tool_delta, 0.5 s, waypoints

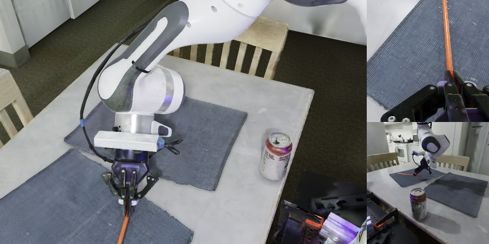R -126 752 541, -7 74 -67, -99 4 15, 7. Camera 798, 0 67 75, 100 0 0

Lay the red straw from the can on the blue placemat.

R487514514497504498493
